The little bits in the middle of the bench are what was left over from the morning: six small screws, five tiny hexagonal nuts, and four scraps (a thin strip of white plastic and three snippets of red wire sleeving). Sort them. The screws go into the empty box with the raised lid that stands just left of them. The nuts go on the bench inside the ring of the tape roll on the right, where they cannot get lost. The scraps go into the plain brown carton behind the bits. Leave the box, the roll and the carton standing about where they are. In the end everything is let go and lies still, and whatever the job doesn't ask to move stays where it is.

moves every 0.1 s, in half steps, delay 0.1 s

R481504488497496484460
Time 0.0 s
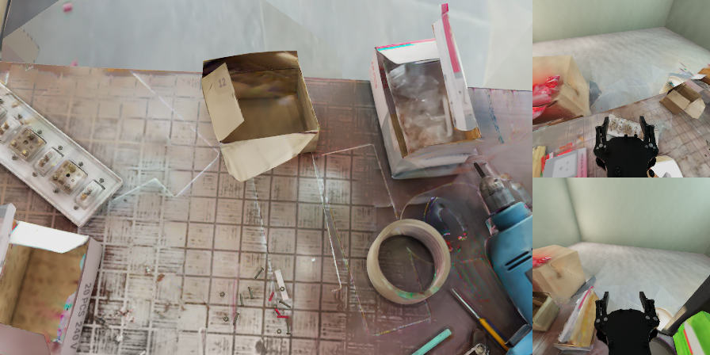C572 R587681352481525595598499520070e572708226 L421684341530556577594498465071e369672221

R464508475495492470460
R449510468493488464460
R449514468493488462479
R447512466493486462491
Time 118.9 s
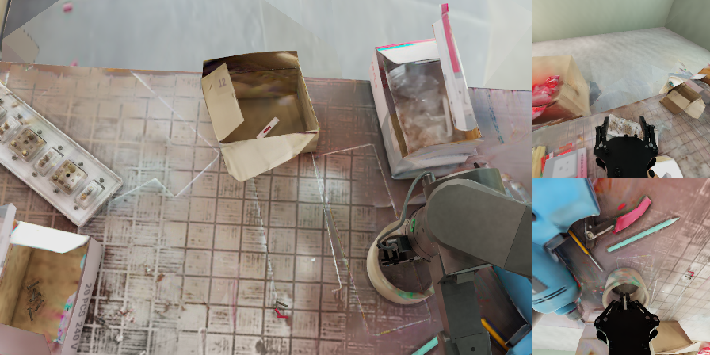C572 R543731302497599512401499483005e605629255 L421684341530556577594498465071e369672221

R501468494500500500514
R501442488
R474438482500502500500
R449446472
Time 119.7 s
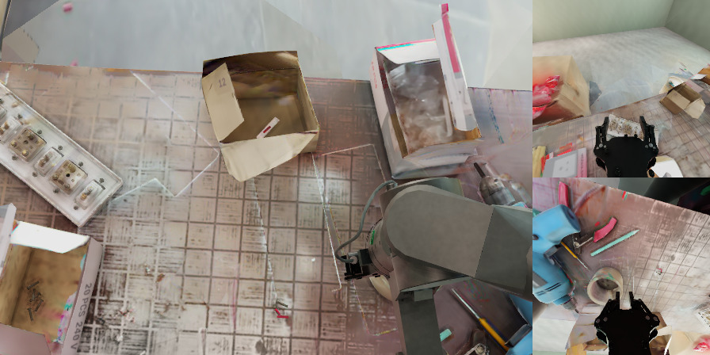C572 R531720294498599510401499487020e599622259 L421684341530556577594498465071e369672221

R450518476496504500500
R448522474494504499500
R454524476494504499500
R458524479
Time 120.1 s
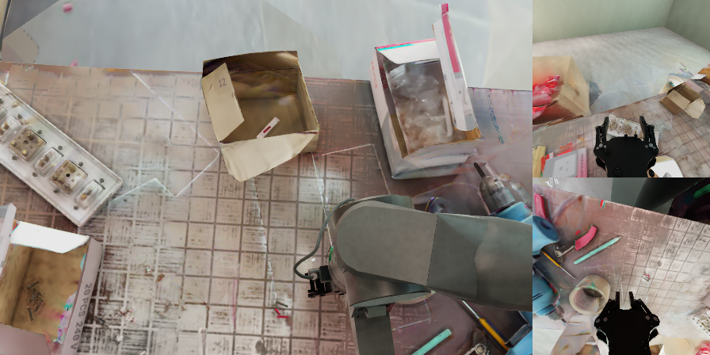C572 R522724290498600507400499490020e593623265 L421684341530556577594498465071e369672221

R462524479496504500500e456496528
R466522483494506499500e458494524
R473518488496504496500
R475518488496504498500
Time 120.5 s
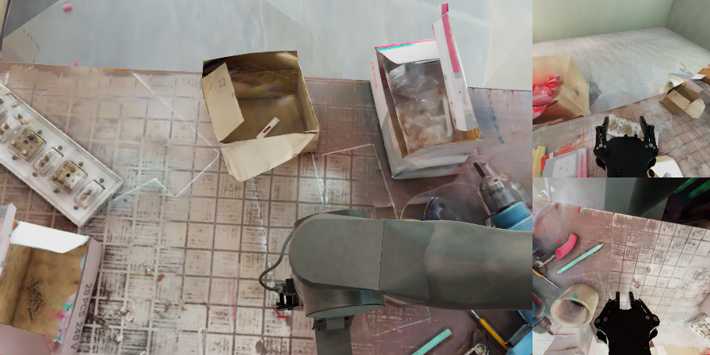C572 R514728287499600504400499494020e585624270 L421684341530556577594498465071e369672221

R477516488496504500500
R485510491
R487506493496502500500e481494508
R487506493e479492508
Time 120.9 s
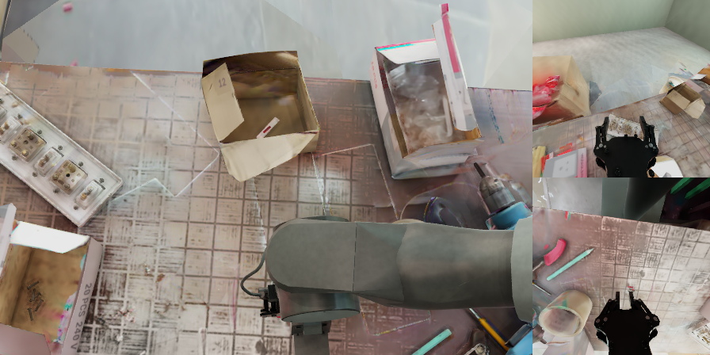C572 R509731284499600501400499496020e580626273 L421684341530556577594498465071e369672221

R490506497498502498500
R494506497
R494506497
R492506495
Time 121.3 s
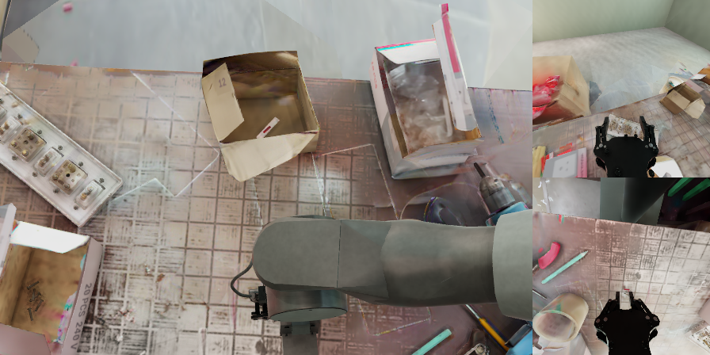C572 R508732284499600500400499497020e577625274 L421684341530556577594498465071e369672221

R490506495500502500500
R494504497
Re492494501
Re494492501
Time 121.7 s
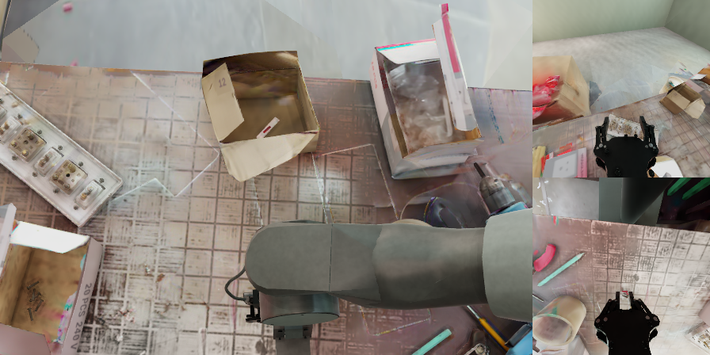C572 R506733283499600500400499498020e576626275 L421684341530556577594498465071e369672221

hold
hold
hold
R500506498
R500512498
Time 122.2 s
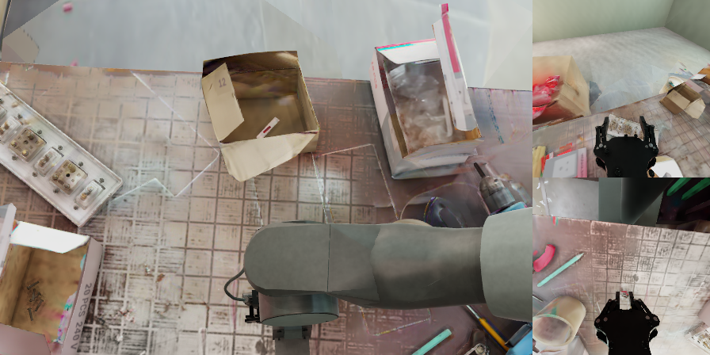C572 R506733283499600500400499498020e575625275 L421684341530556577594498465071e369672221

R500512496
R500512498
R500514498
R500514500
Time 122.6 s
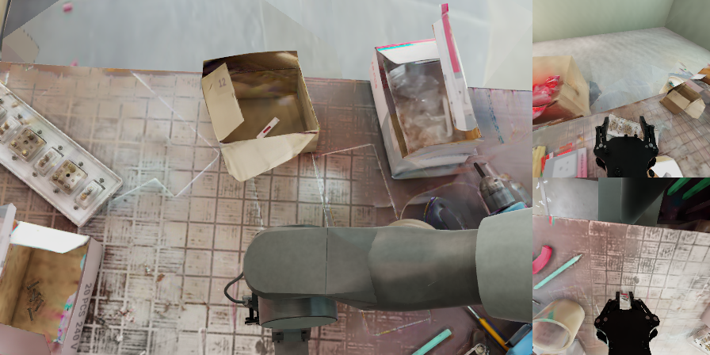C572 R506735283499600500400499498020e575626275 L421684341530556577594498465071e369672221

R500508500
hold
hold
hold
R500502500500500500480
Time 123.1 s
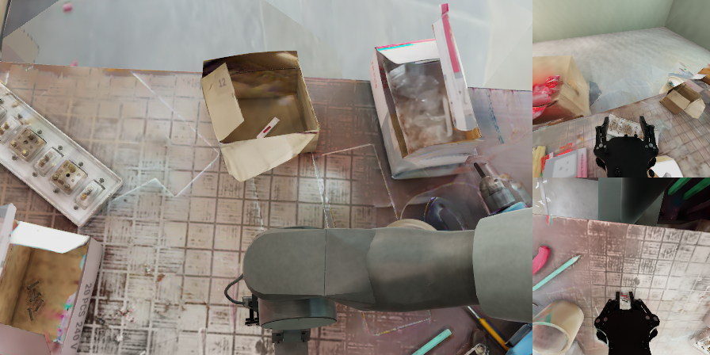C572 R506736283499600500400499498020e575627276 L421684341530556577594498465071e369672221

R500502500500500500480
R500502500500500498489
R500502500500500500489
R500502500500500500489
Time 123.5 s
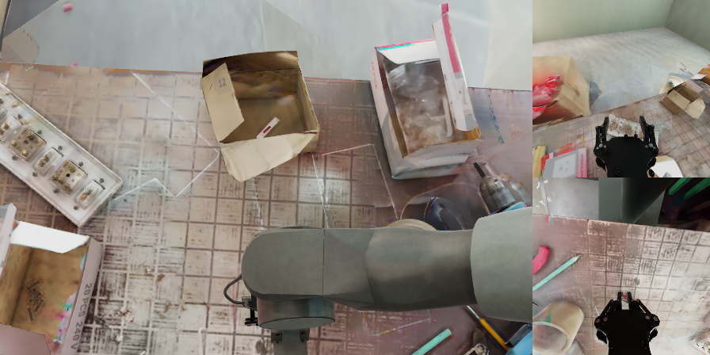C572 R506737283500600500400500498012e574626276 L421684341530556577594498465071e369672221

R500472498
R502442498
R498452504
R498482504
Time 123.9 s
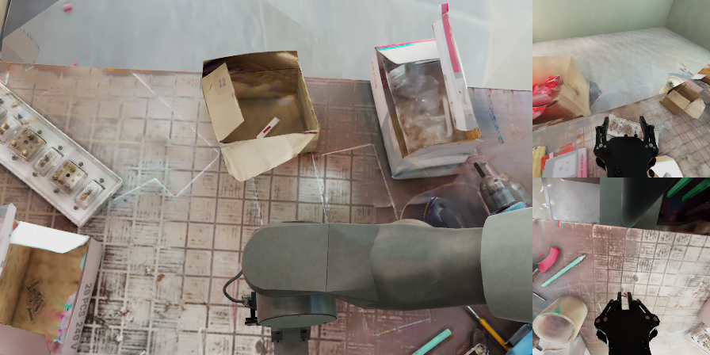C572 R506730283500600500400500499012e575624274 L421684341530556577594498465071e369672221

R500498498
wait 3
R498484526500508500490
R497472554500516500490
R496468567502518502490
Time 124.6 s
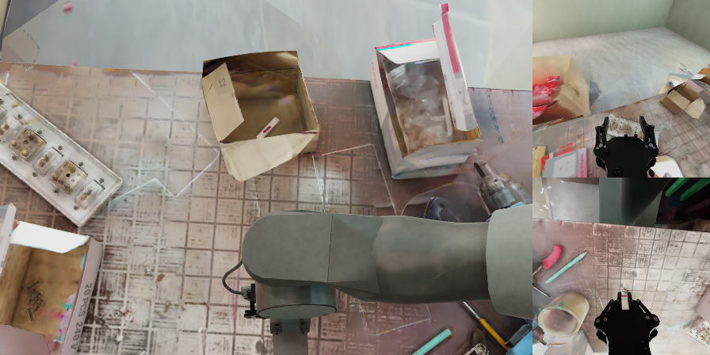C572 R506728285500600499400500502012e576622274 L421684341530556577594498465071e369672221

R495468565502516502490
R496466567502516500490
R496464571504518500490e480476500
R496476547502512502490e482474498
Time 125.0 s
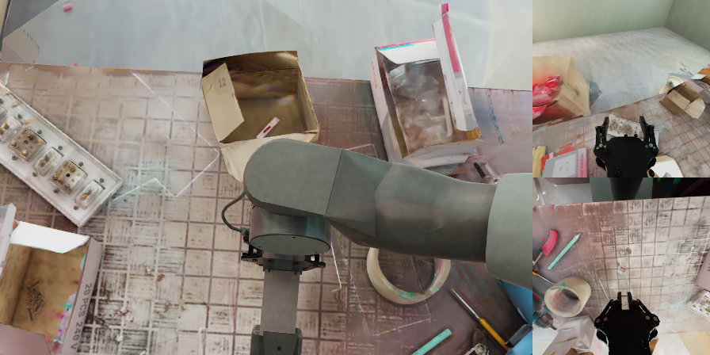C572 R506722298500600500401500514012e575621274 L421684341530556577594498465071e369672221

R500480550502510500490
R499478560502514500490
R496474575504518500490
R496482547502512500490
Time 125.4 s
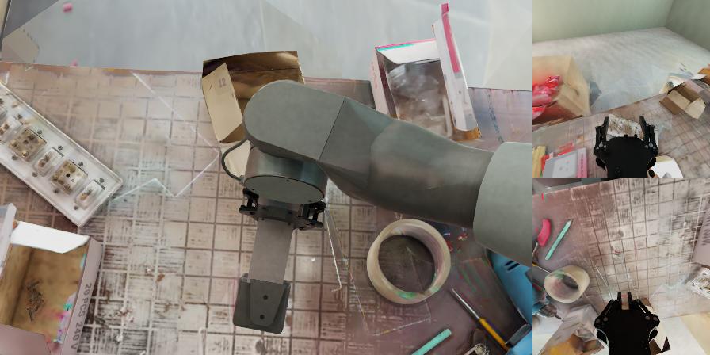C572 R506717309500600501403499524012e571618274 L421684341530556577594498465071e369672221

R496488547500512502490e474488502
R497486558500516502490e466492505
R502484570504518500490
R500490566502520500490
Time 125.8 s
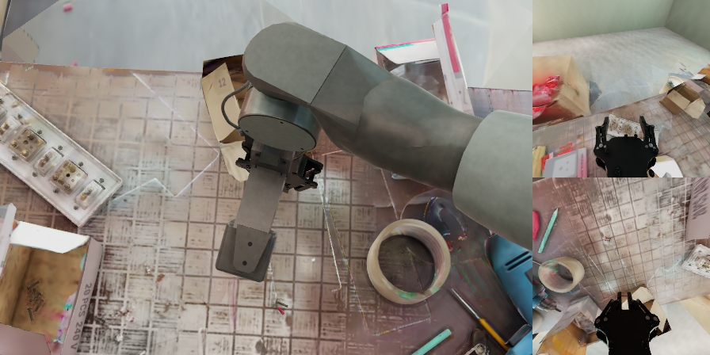C572 R505714320499600502406498534012e566617275 L421684341530556577594498465071e369672221

R498494568502522500490
R496496550502516500490
R496500547500518502490
R495502557500522502490
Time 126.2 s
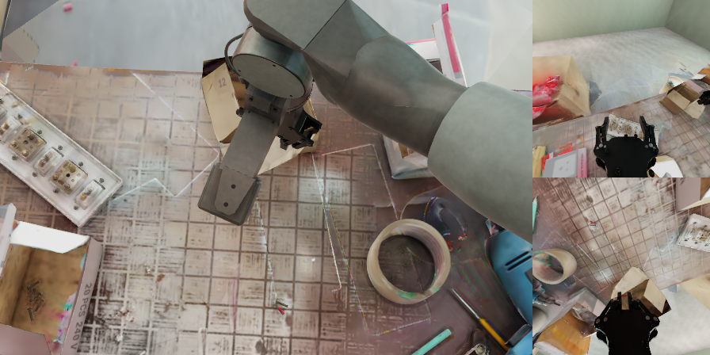C572 R505712332499600503411498546012e560620277 L421684341530556577594498465071e369672221

R495510561502526502490e457526512
R494518553502526502490
R499532536502524500490
R500542520502522500490
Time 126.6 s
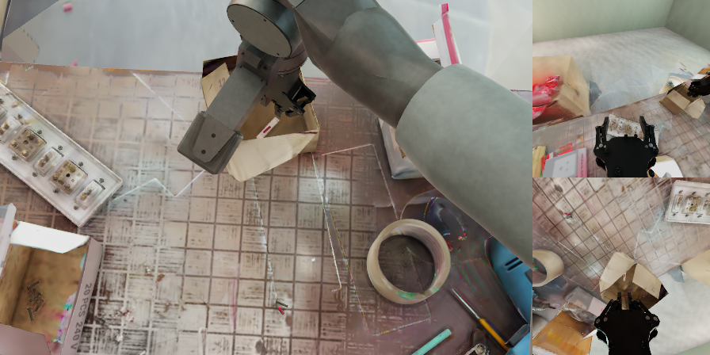C572 R504714343499600505421496561012e553625279 L421684341530556577594498465071e369672221

R499546506500512500490
R498542502
R500538502
R500532502
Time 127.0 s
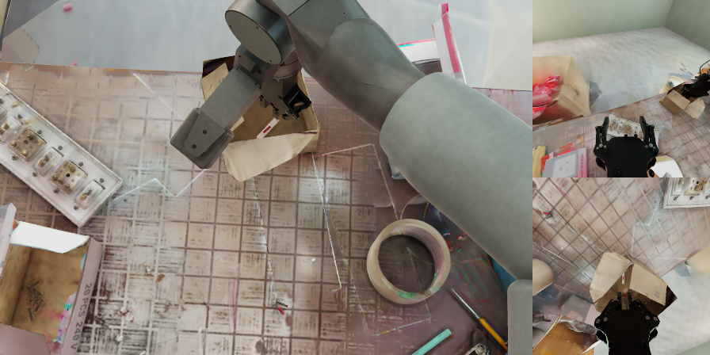C572 R504722345499600505426496567012e551630280 L421684341530556577594498465071e369672221

R500522500
R500516500
R500516502
R500518502
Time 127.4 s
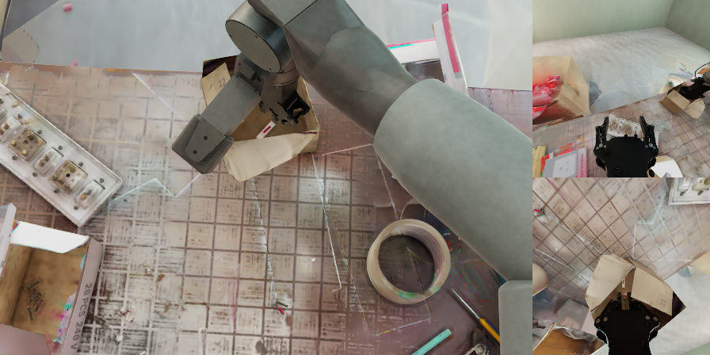C572 R503726345499600505426496567012e550633281 L421684341530556577594498465071e369672221

R500512500
R500512500
R500514500e504516502
R500516500e504518502
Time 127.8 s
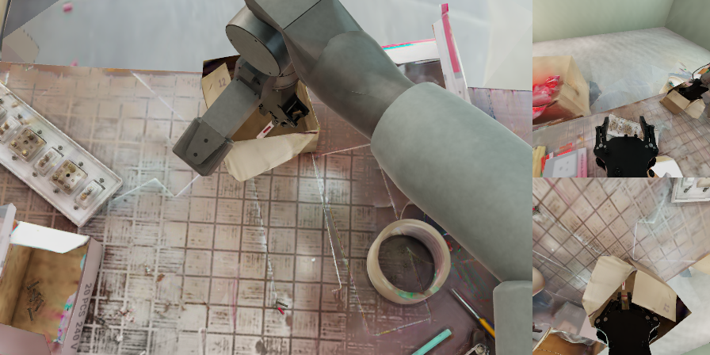C572 R503728345499600505426496567012e549635281 L421684341530556577594498465071e369672221

R498510498
R500504500
hold
hold
